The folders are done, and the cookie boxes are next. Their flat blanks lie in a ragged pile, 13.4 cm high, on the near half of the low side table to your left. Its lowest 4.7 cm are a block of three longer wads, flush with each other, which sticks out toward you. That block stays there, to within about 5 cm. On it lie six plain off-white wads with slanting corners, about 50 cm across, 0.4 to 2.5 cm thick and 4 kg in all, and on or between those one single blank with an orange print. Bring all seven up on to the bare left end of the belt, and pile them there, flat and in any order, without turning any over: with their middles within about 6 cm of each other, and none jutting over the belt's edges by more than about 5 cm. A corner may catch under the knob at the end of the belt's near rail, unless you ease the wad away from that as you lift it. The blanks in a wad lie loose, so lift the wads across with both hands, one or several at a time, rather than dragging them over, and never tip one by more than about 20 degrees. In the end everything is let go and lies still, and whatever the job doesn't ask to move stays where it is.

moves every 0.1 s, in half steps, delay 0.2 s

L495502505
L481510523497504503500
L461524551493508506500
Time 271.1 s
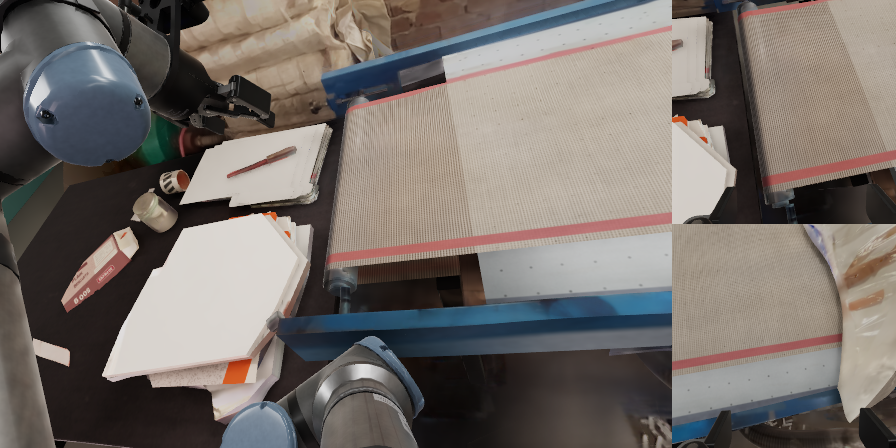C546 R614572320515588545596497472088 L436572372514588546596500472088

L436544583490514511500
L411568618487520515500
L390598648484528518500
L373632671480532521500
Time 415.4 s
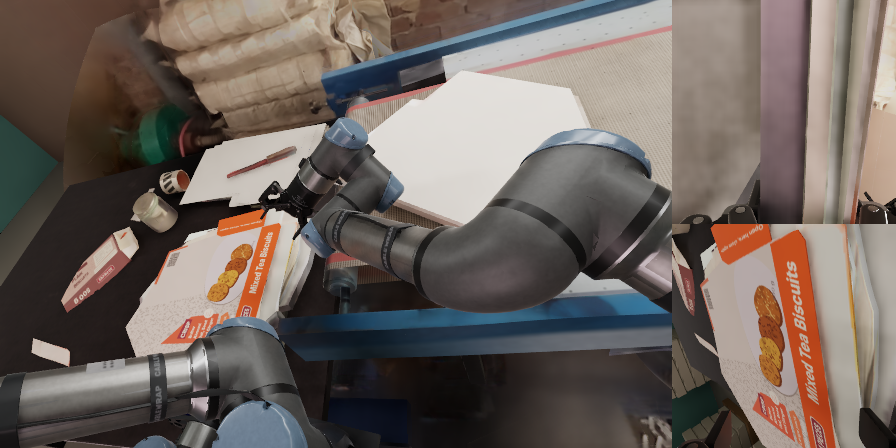C546 R394662403420559490559575470088 L361694345520519596496402520053

L469442526501500487490
L476430520501500485490
L483420514498500484490
L488418509498498484490
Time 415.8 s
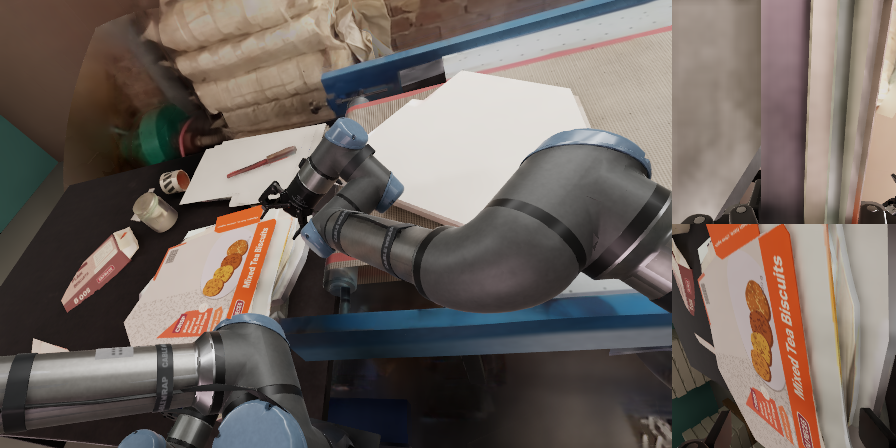C546 R394662403420559490559575470088 L358690348521517596492402519052

L491416504498498484490
L494426501499498486490
L498434500497498488490
L500454500498500492490
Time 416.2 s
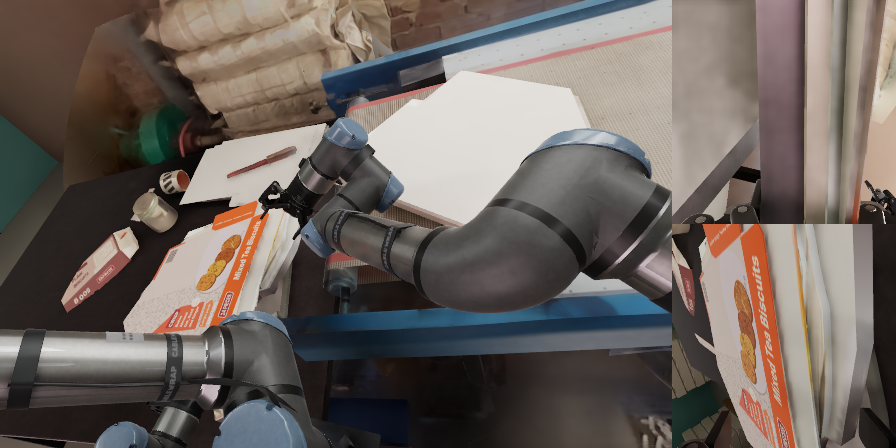C546 R394662403420559490559575470088 L356680349522516596485403519050

L500470500
L500482500
L500490500
L500494500
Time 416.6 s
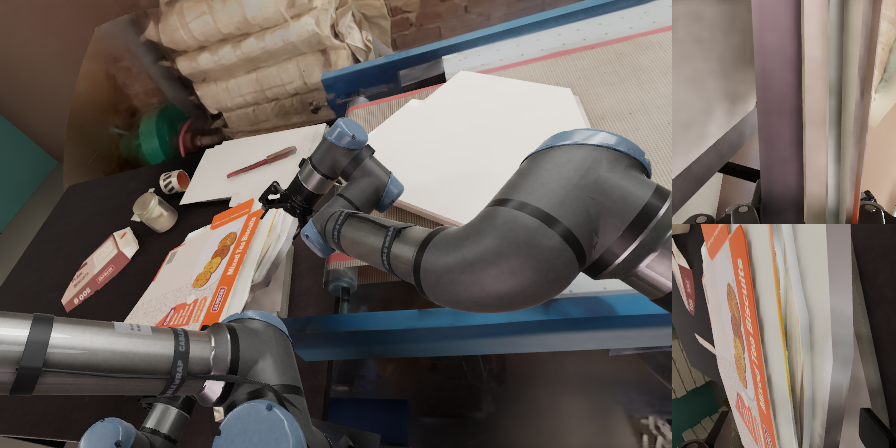C546 R394662403420559490559575470088 L355674349522516596482404520050

hold
hold
hold
hold
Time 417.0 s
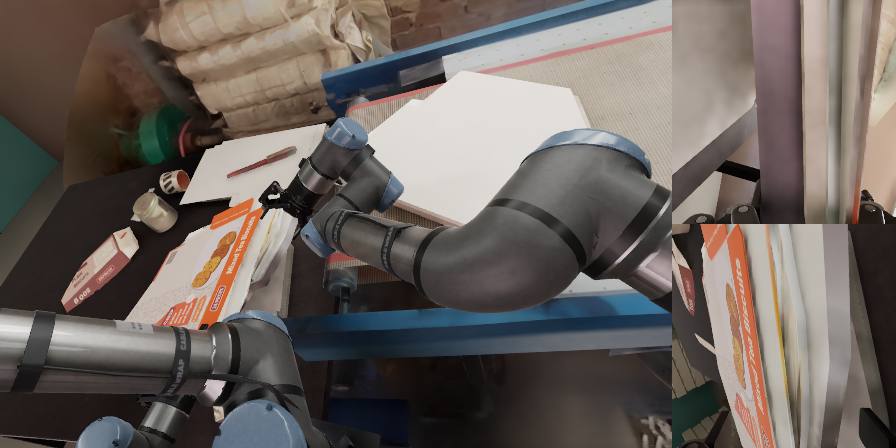C546 R394662403420559490559575470088 L356673349522516596481404520050

R495510495500500498500
R489520490499500496500
R484528485501500494500
R479536482500500492500
R477542481500500490500
R477542481500500490500
R473540484500500492500
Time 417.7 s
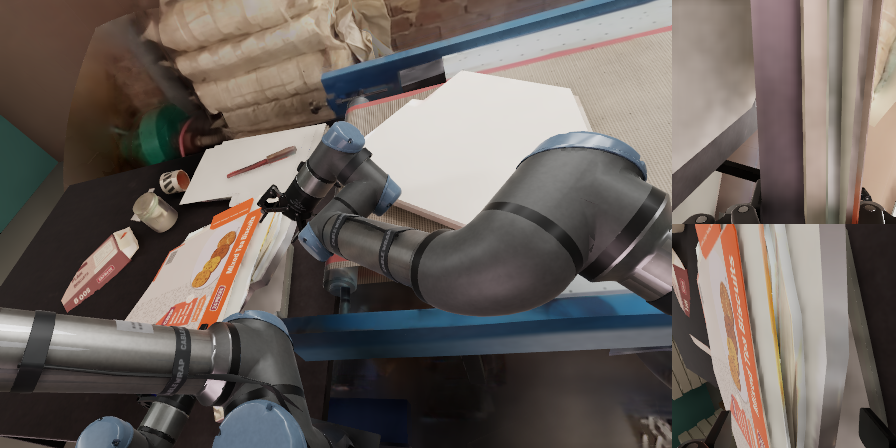C546 R393665401421561490561574470088 L356673349522516596481404520050

R472538486
R470534489
R471532492
R472528494
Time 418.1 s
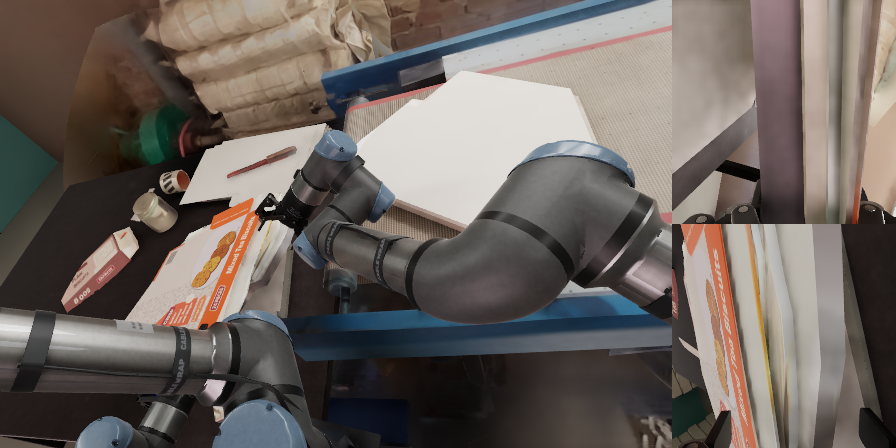C546 R390669400423563490563572470088 L355673349522516596481404520050

R476524495
R478522495
R480522495
R481520496
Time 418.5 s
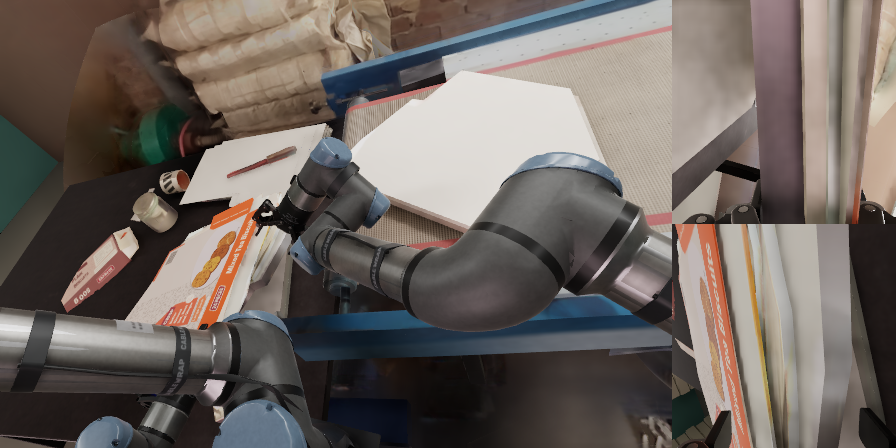C546 R387672399424564490563571470088 L355673349522516596481404520050

R483520496
R485518496
R485516496
R487516497
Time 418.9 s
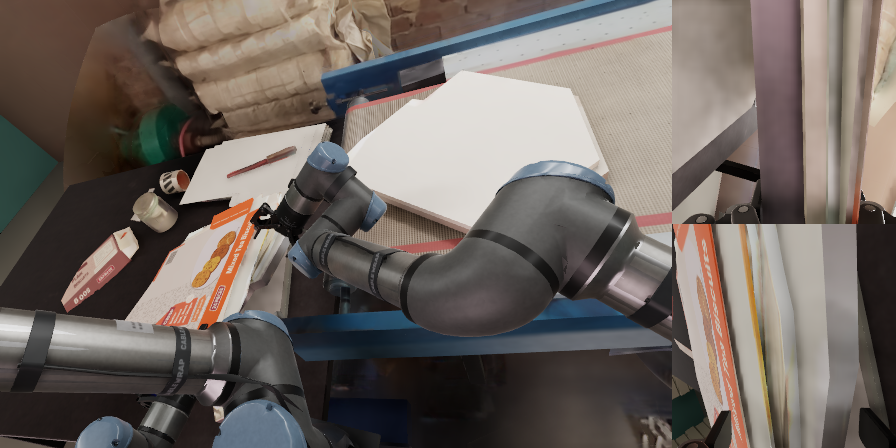C546 R384674399424564490563571470088 L355673349522516596481404520050

R489514497
R489514497
R491514496
R491512498
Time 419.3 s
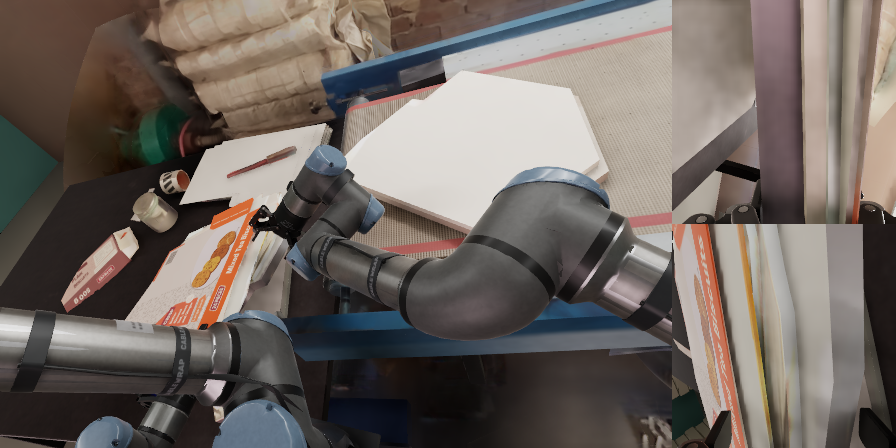C546 R383675398424564490563571470088 L355673349522516596481404520050

R491512498
R493510498
R493510498
R493510498
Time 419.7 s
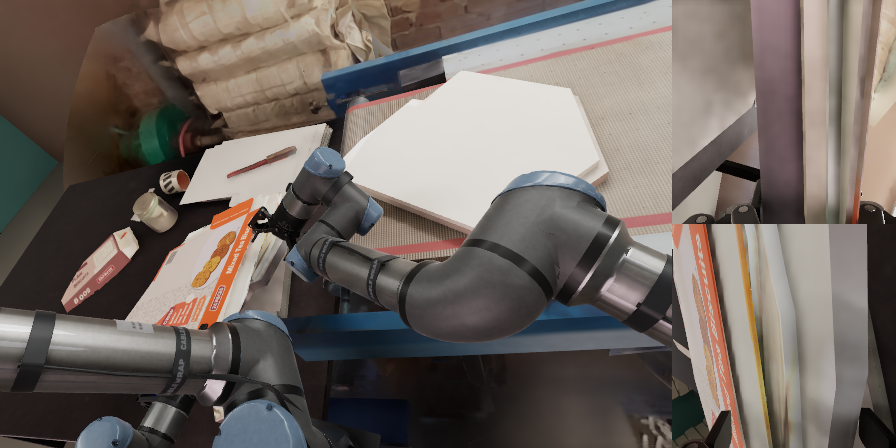C546 R382676398424564490563571470088 L355673349522516596481404520050

R493510498
R493510498
R493510498
R493510498
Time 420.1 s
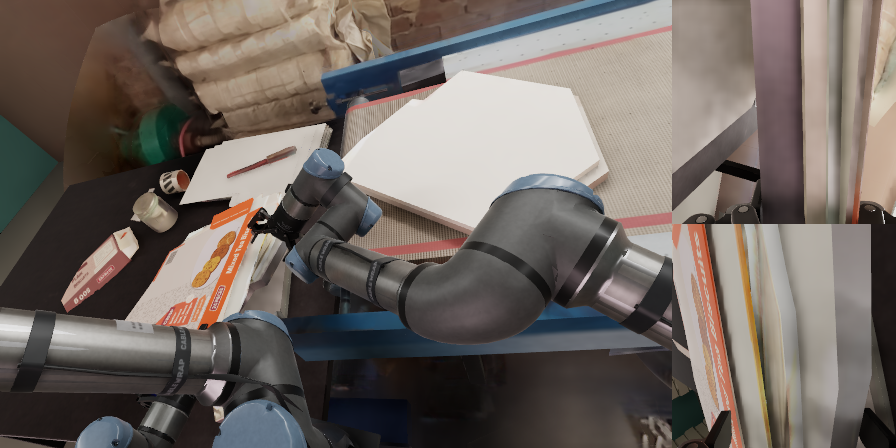C546 R381676398424564490563571470088 L355673349522516596481404520050

R493510498
R493510498
R495510497500500500460
R497508497500500500460
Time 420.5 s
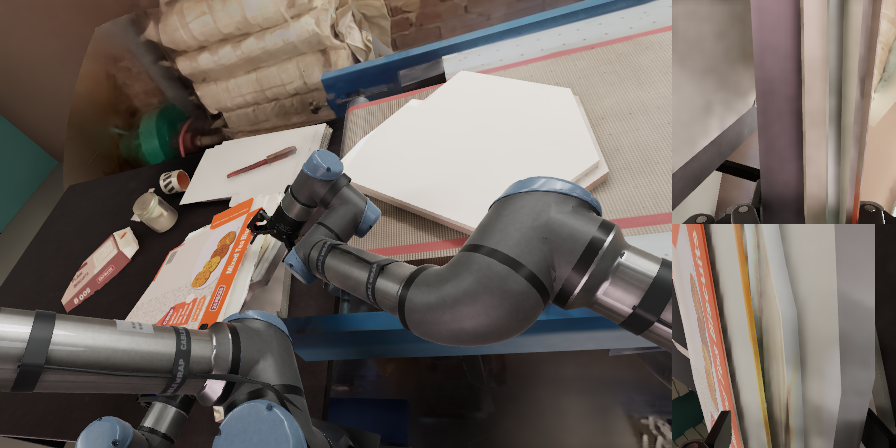C546 R380677398424564490563571470088 L355673349522516596481404520050

R498508499500500500460
R498506499
R498504499500500500460
R497500497498500500460
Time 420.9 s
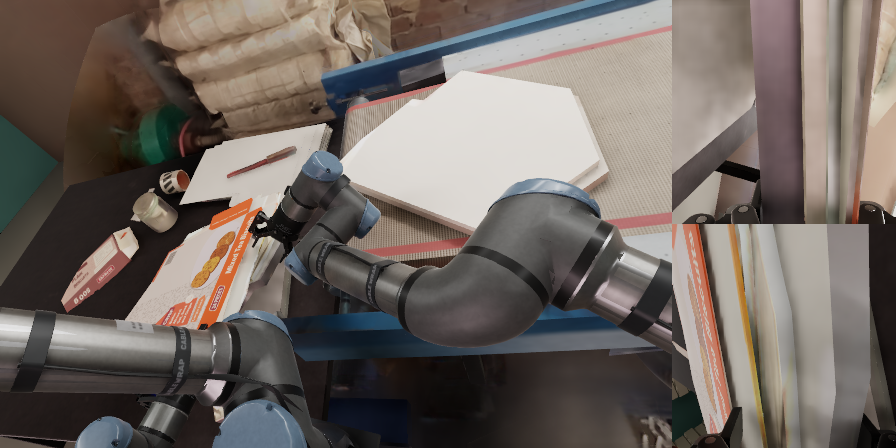C546 R380678398424564491564571470070 L355673349522516596481404520050

R497500497498500500460
R497500497498500500460
R497500497
R499500496
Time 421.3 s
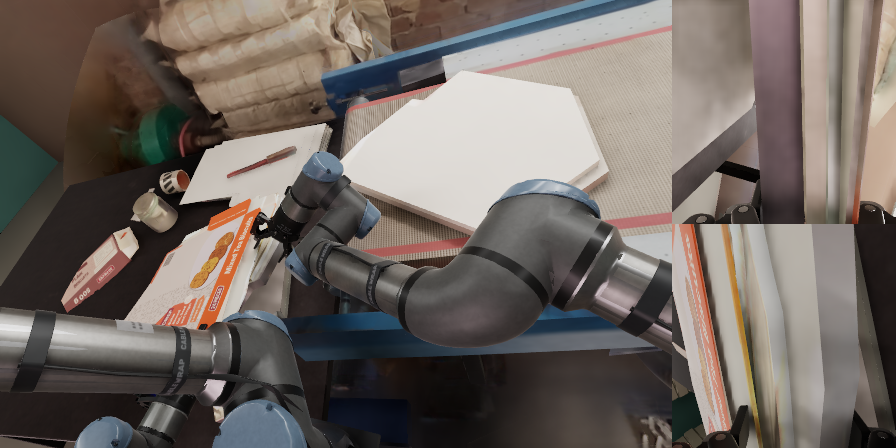C546 R380678398424564491563571470066 L355673349522516596481404520050

R499500496
R499500496
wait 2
R497500497
R497500497
R497500497
R497500497
R497500497
hold
R499500496502498500490 L504502501500500500514
R501500496504498501490 L507504502502500500510
R505502495510498500490 L511514503502500500516
R509502494514498499490 L517524504504500499516
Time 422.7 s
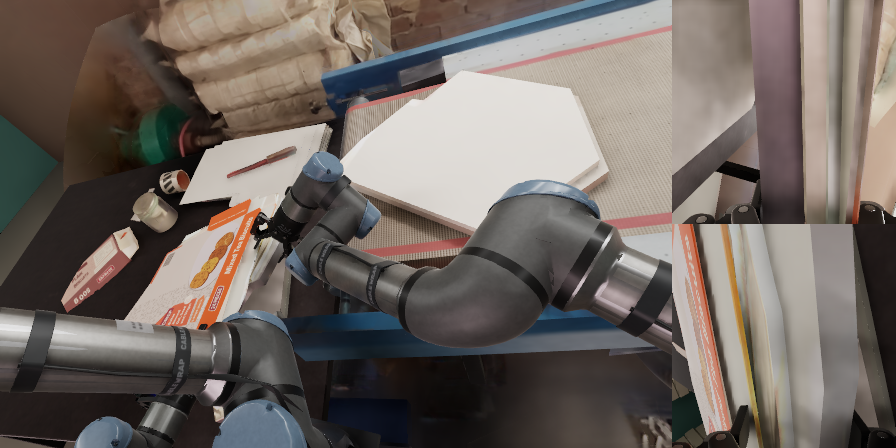C546 R380678398424564490563571470066 L355673349522516596481404520050

R507500494514498499490 L515524503504500499513
R510496498516498498490 L517530502504500501509
R514496499516498500490 L519534502502500501505
R514496499518498500490 L521536501
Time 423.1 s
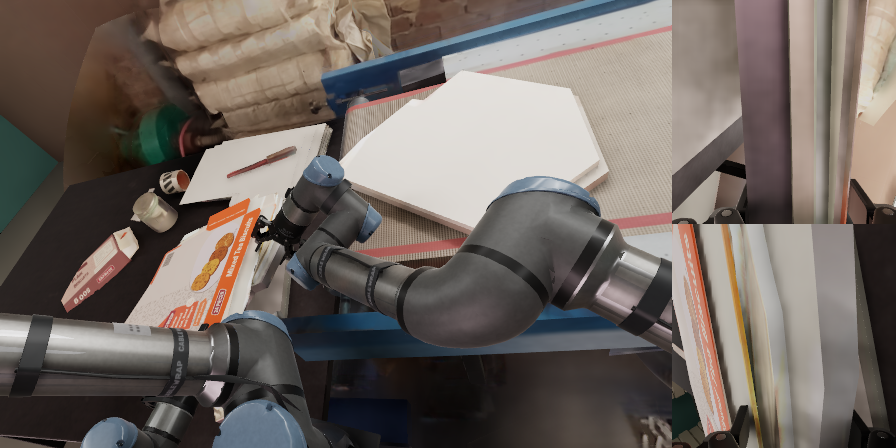C546 R381679397424565493564572474066 L357675350522514596481404519065

R516498498518496500490 L523540501502500501500
R516496498520496499490 L523542501
R516496500518498500490 L523542501503500503500
R514496499518498500490 L521540501
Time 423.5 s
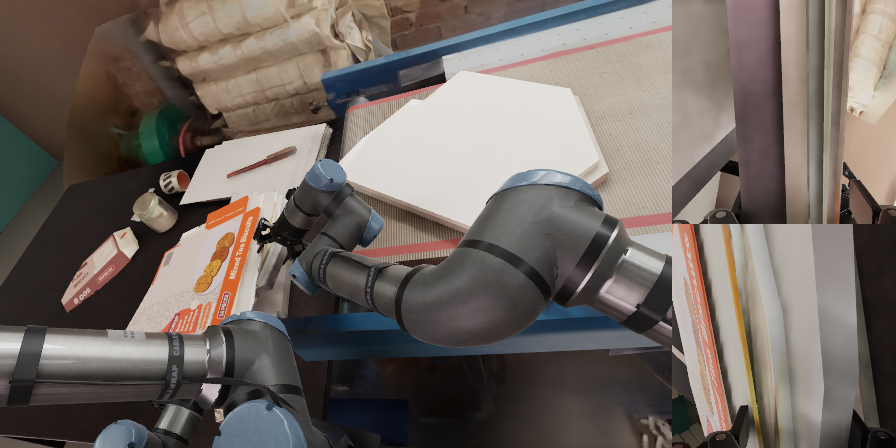C546 R382680397424565496565574480066 L359679350522514597481403518070

R514496499516498500490 L519538502
R510496500512498499490 L514534490
R506494501508498500490 L507530480
R505492503 L504524474
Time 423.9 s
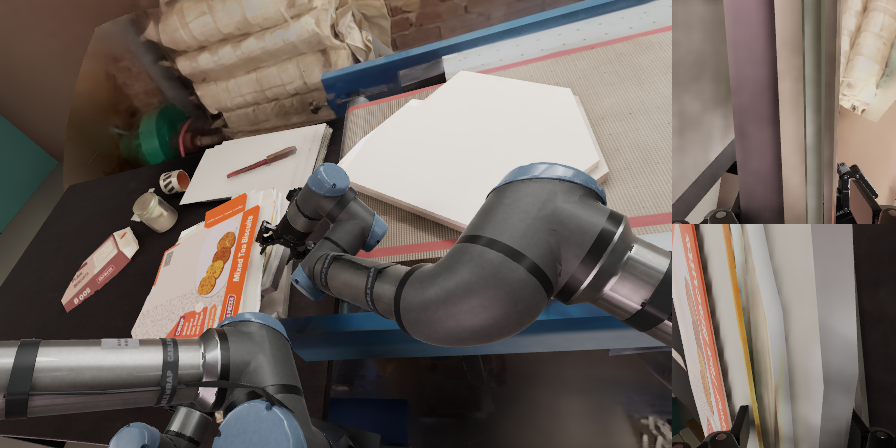C546 R384681396425566500565575486066 L361684350522513597482403517070

R503492503 L500518467
R503492503 L494512460
R501492504 L492508457
R501492504 L491506453
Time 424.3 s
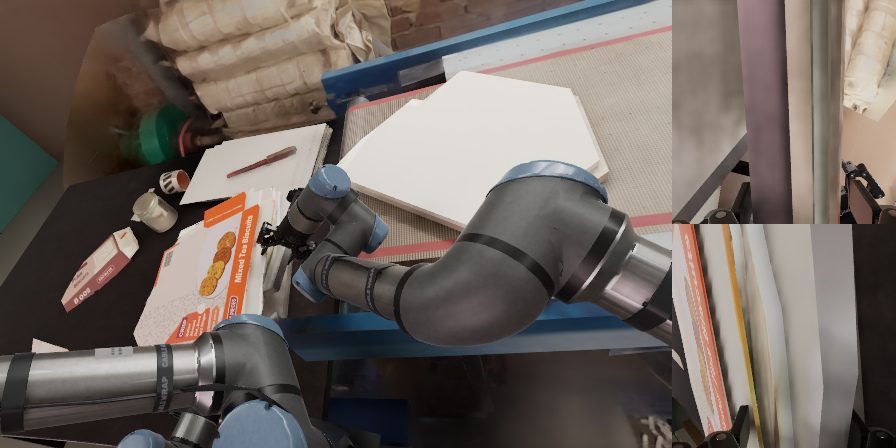C546 R384681396425566501565575488066 L362687347522513597482403517070

R501492504 L491506453
R501492504 L492504457
R501492504 L492500457
R501492504 L492496457
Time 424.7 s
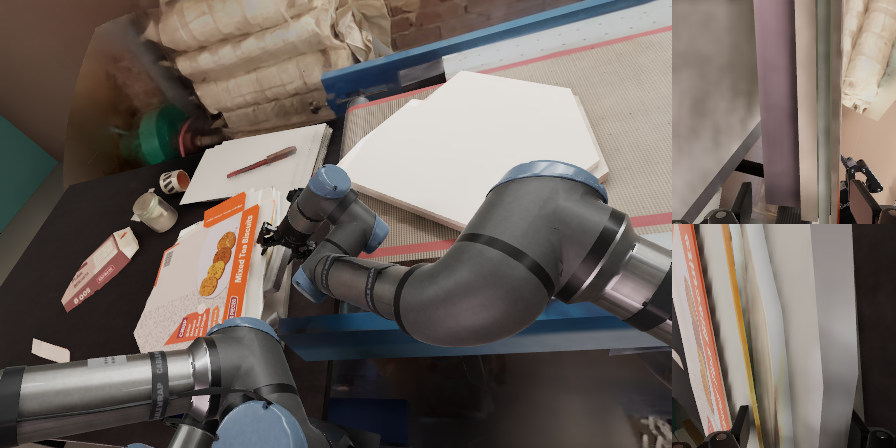C546 R384681396425566501565575488066 L361687342522513597483403517070

R501492504 L491492455
R501492504 L491490453
R501492504 L491488453
R500492502 L493480461
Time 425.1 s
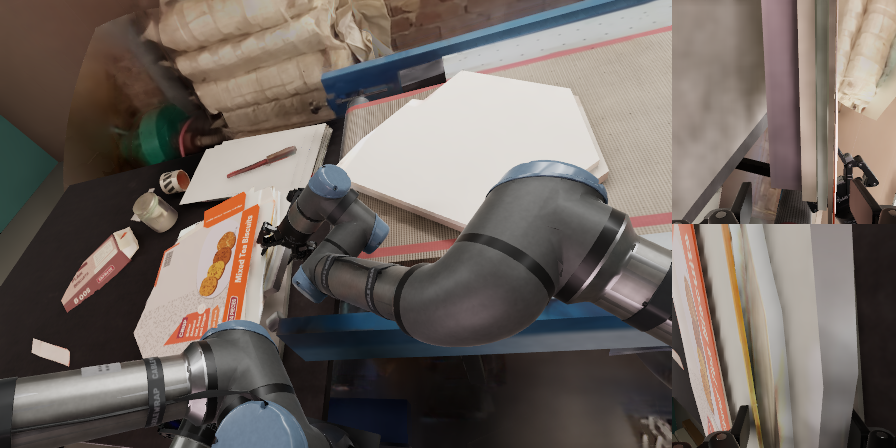C546 R384681396425566501565575488065 L360687337522513597482403517070

R500494502 L492472469
R500496502 L494464477
L495458481
L496456483
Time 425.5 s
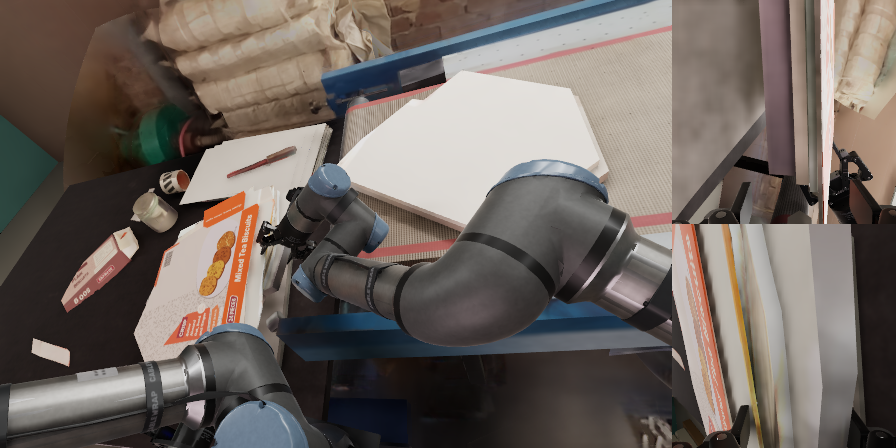C546 R384680396425566501565575489065 L360685332522513597482403517070

L496454484
L499454486
L498454490
L498454492
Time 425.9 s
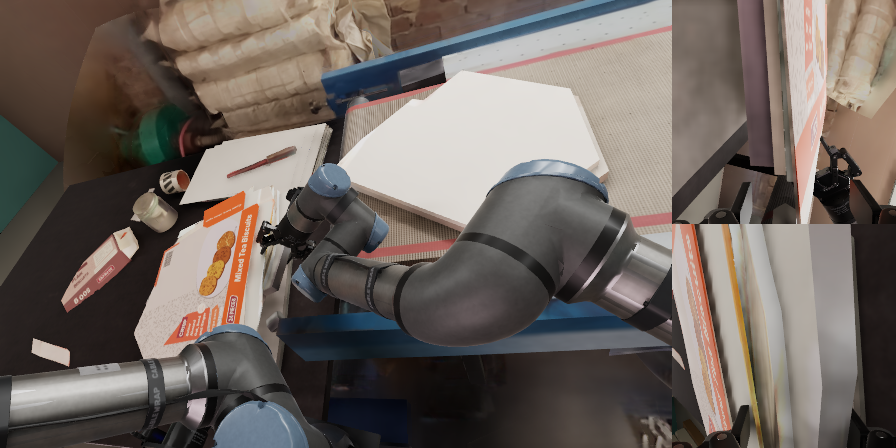C546 R384680396425566501565575489065 L359680330522513597483403517070

L499452496
L500452498
L501450498
L502450500
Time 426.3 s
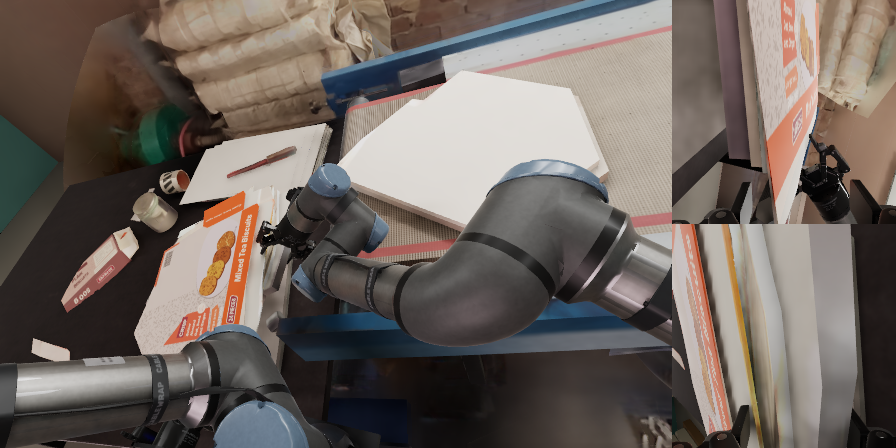C546 R384680396425566501565575489065 L359674329522513597483403517070

L502452500
L500456500
L500460500
L500464500
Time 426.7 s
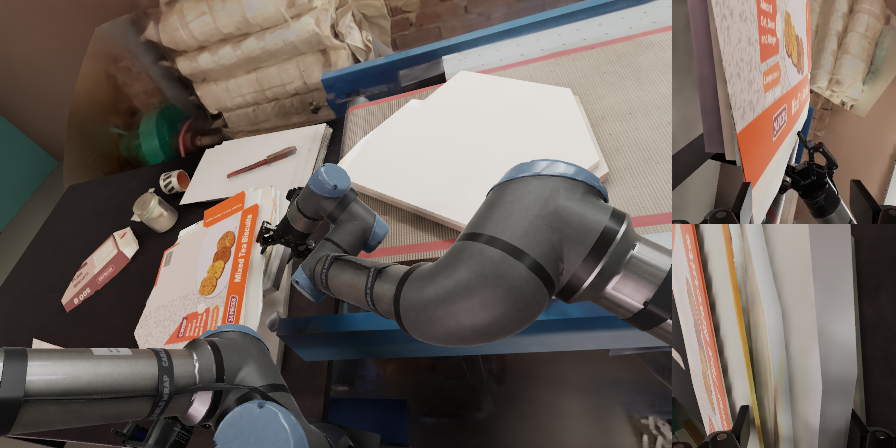C546 R384680396425566501565575489065 L359668329522513597483403517070

L500466500
L500468500
L500470500
L500474498
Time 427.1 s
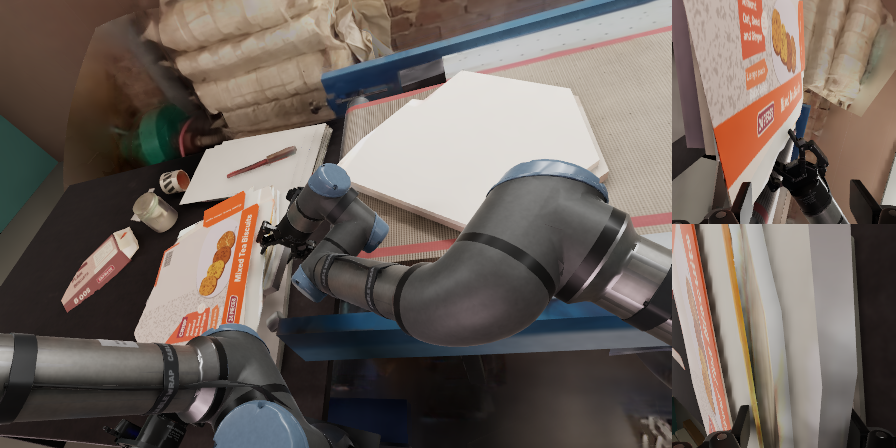C546 R384680397425566501565575489065 L359663329522513597483403517070

L500476498
L500478498
L500482498
L500484498
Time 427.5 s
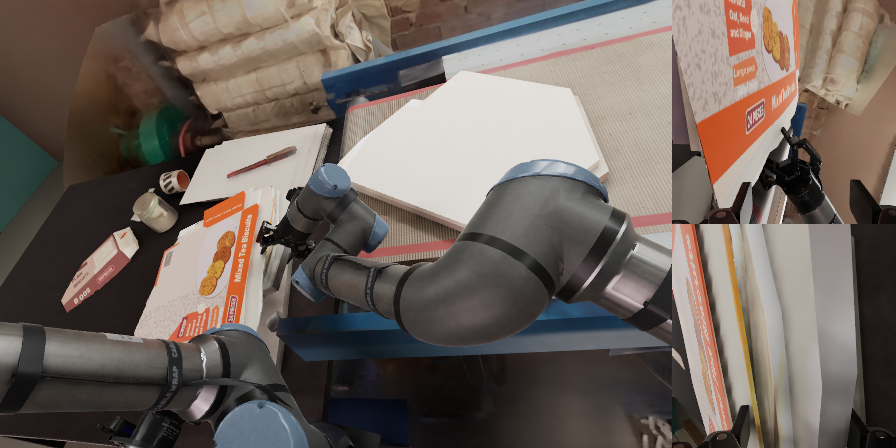C546 R384680397425566501565575489065 L359660329522513597482403517070

L498486499
L498486499
L498488499
L498488499
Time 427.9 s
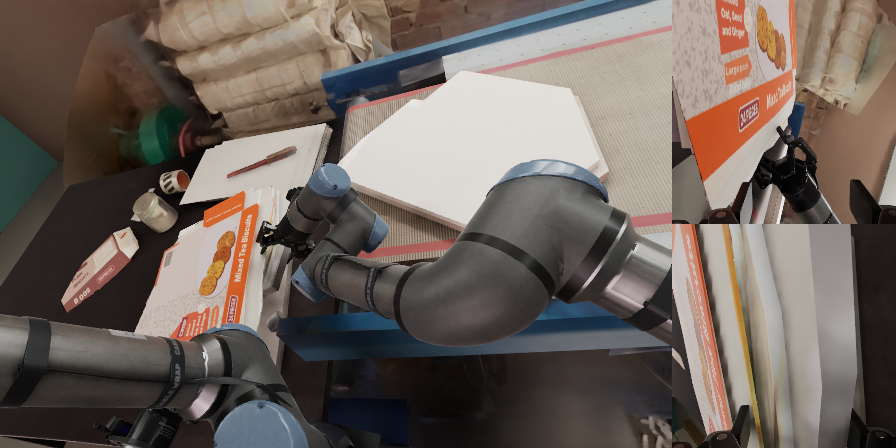C546 R384680397425566501565575489065 L359658329522513597482403517070

L500490498
L500490498
L500492498
L498492499
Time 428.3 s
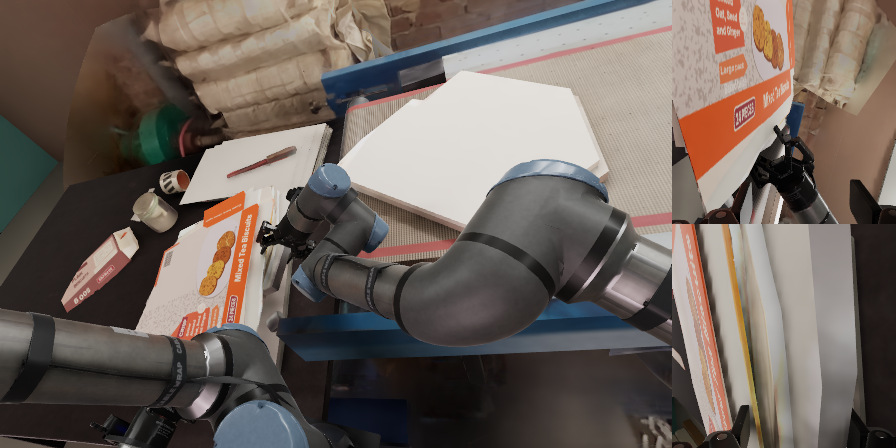C546 R384680397425566501565575489065 L359656329522513597482403517070

L498492499
L498492499
L498492499
L498492499
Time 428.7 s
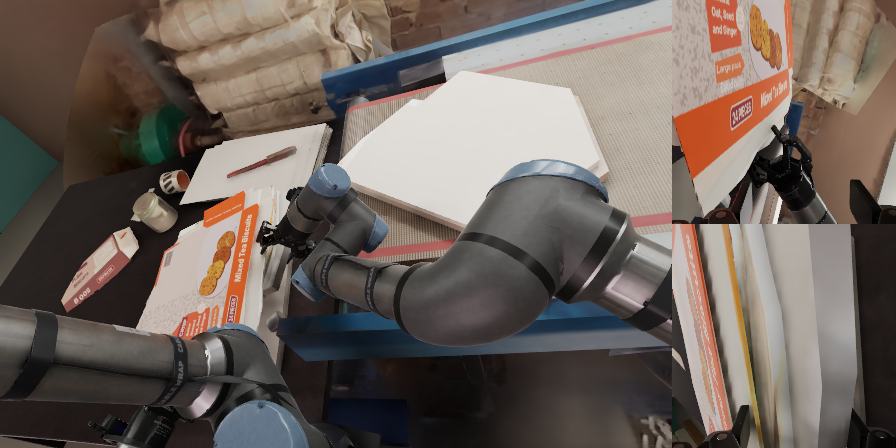C546 R384680397425566501565575489065 L359655329522513597482403517070

L500492498
L500494500
L500494500
hold
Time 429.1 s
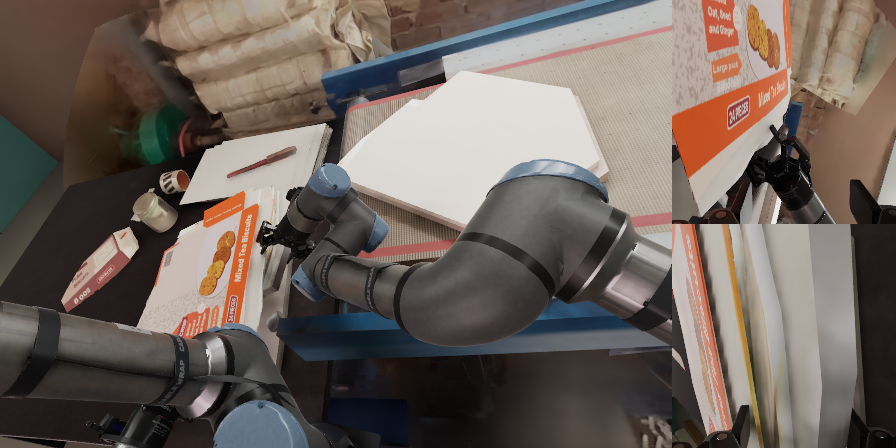C546 R384680397425566501565575489065 L359654329522513597482403517070

hold
hold
hold
hold
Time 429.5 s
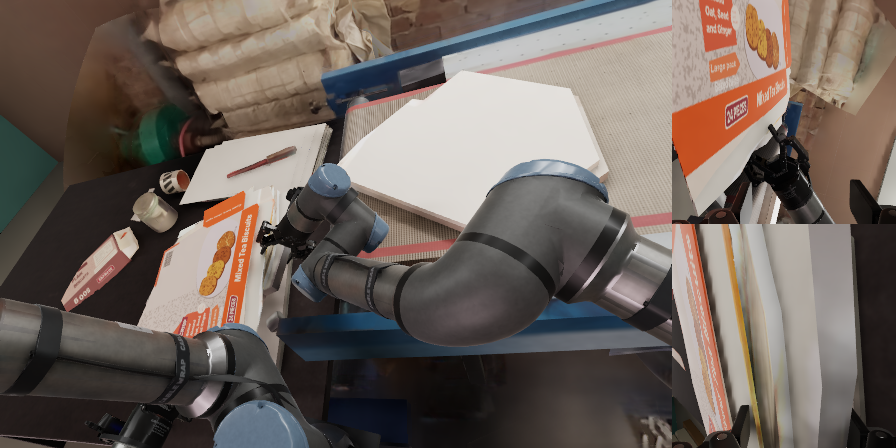C546 R384680397425566501565575489065 L359653329522513597483403517070

L493502498
L478506493498502500500
L454510487496504501500
L423518480494506501500
L392524477492508502500
L360532476491510504500
L329538484491512504500
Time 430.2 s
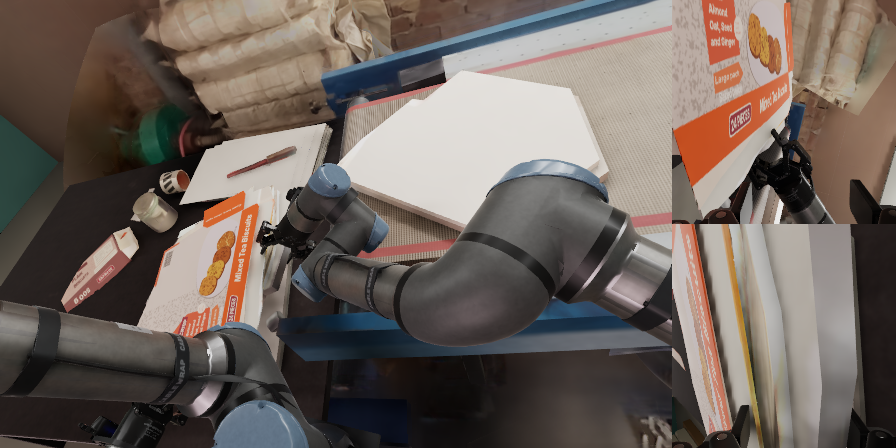C546 R384680397425566501565575489065 L354654328523514596484403518070

L303544494489512507500
L281552512489514507500
L265556534488514509500
L255562559488514509500
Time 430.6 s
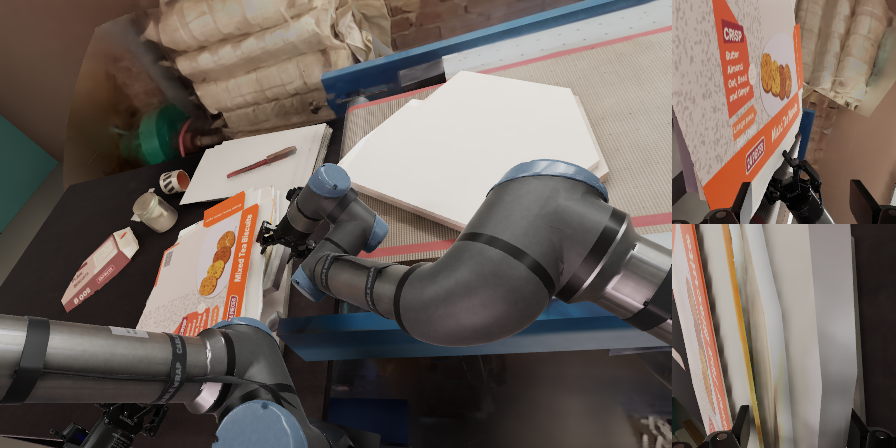C546 R384680397425566501565575489065 L335659325527519594487404523070

L312548556491512506500
L313550576494512508500
L314554600494512508500
L305560629494514510500
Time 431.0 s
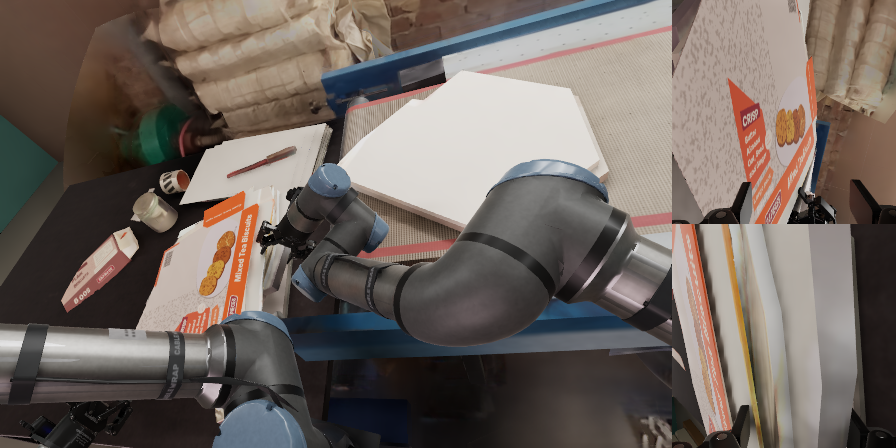C546 R384680397425566501565575489065 L307665330532524592492404528069

L302564659495516512500
L351550633496512509500
L363550648498512509500
L380550661500512508500
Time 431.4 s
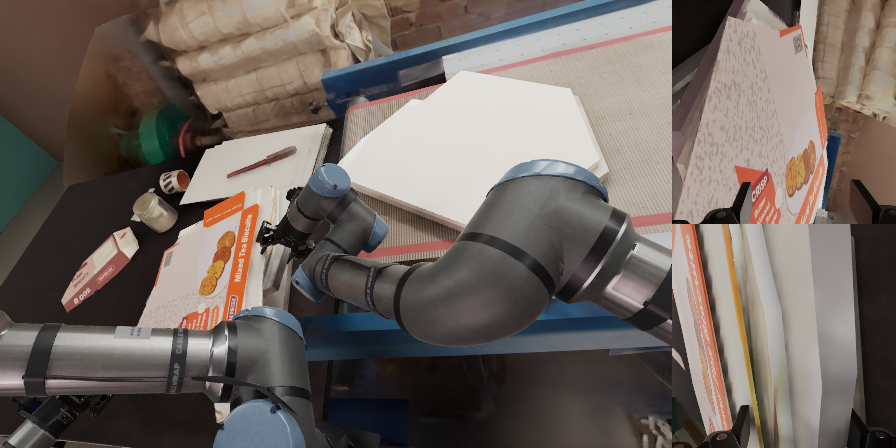C546 R384680397425566501565575489065 L285672343536528589497405531069

L387552680500512508500
L400552691502514508500
L417548691502512508500
L436544680503512505500
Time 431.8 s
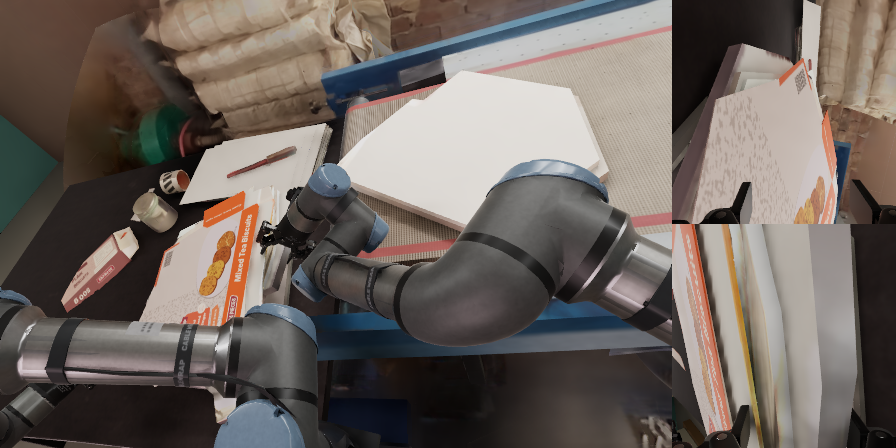C546 R384680397425566501565575489065 L269677362539530587503405531069

L454538659503510505500
L470532631503508503500
L482524597501506504500
L490516562
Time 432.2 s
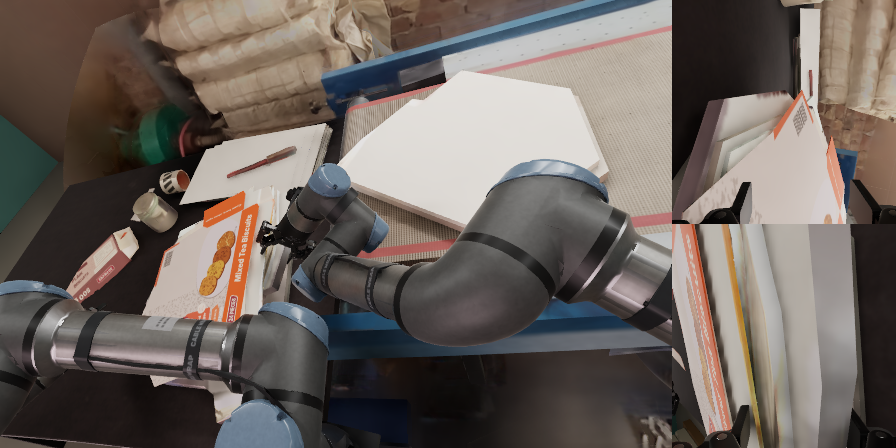C546 R384680397425566501565575489065 L260682383542530585507405530069

L496510536
L498508519
L500506510
L501506506
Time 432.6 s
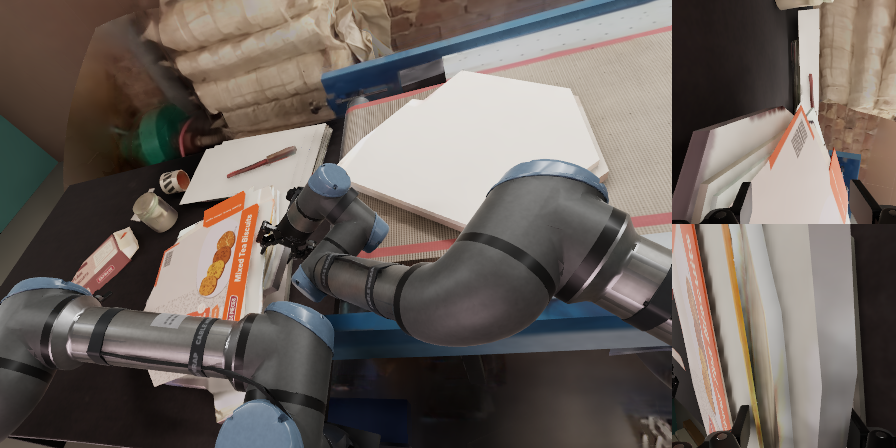C546 R384680397425566501565575489065 L258684392543531585509405530069

L500504502
L500504502
hold
hold
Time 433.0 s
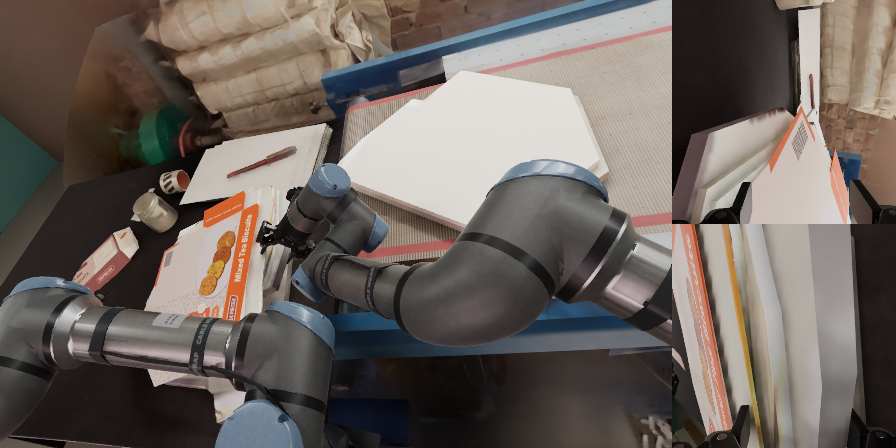C546 R384680397425566502565575489065 L258684393544531585509405530069

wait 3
L500512500
L500524500
L500534500
L500542502
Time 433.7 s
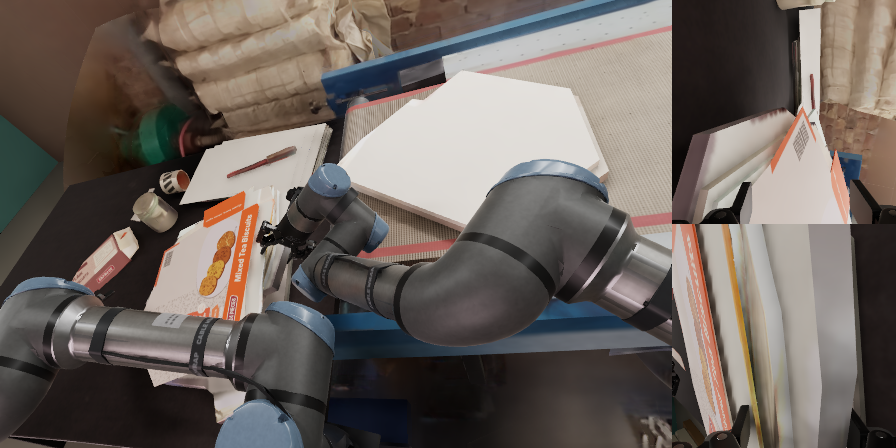C546 R384680397425566502565575489065 L258685393544531585509405530069

L500546502
L500546502499500502500
L500538502
L500536502
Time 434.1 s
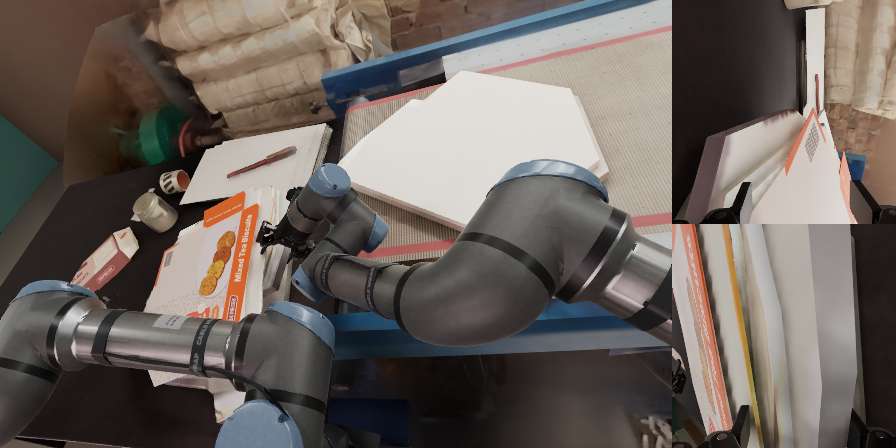C546 R384680397425566502565575489065 L258690394544531585509405530069

L503534503
L503534503
L503534503
L503530503
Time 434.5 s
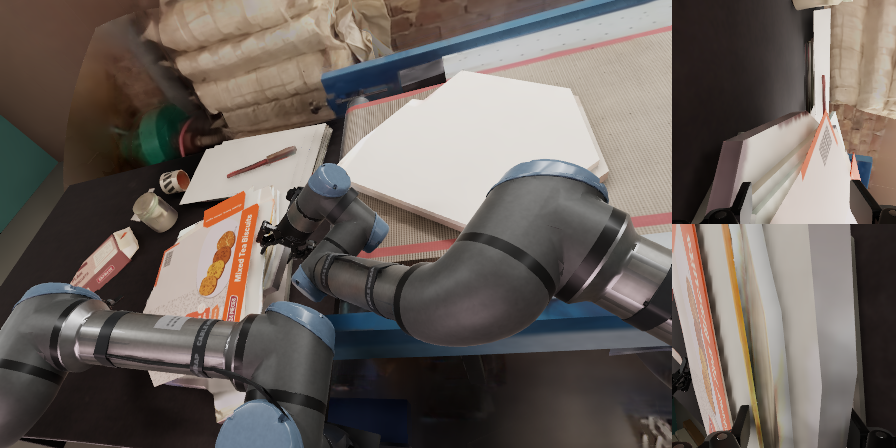C546 R384680397425566502565575489065 L258694394543532585510405530069

L501528504500502502500
L501524504
L501522504
L503520503
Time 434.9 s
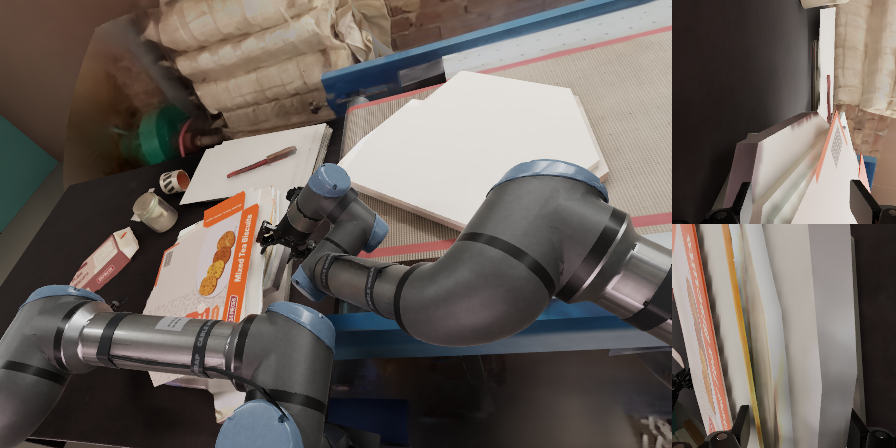C546 R384680397425566502565575489065 L258698394543532584510405530069

L502518501
L502516501
L500516502
L500512502
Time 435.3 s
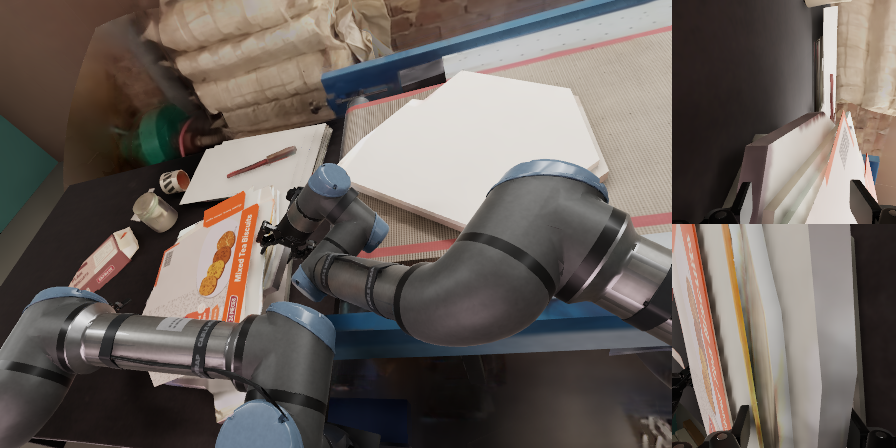C546 R384680397425566502565575489065 L259700395544532584511405530069

L500510502
L500510502
L500508502
L500508502
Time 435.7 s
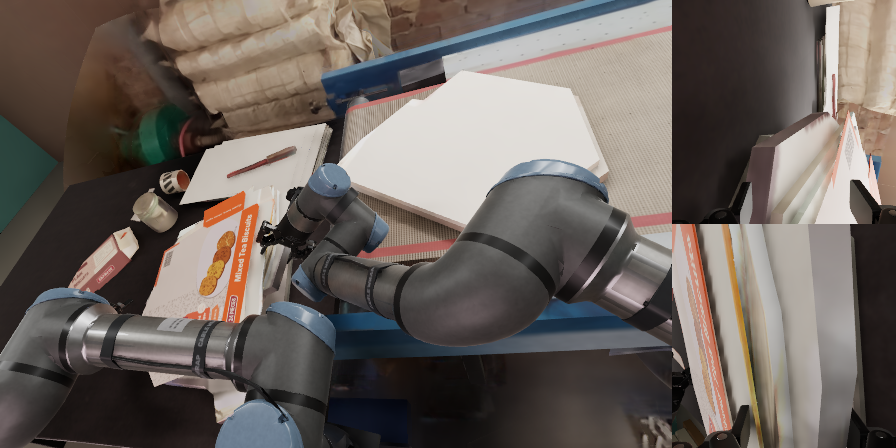C546 R384680397425566502565575489065 L259702395544532584511405530069

L500508502
L500508502
L500508502
L500508502498500500500
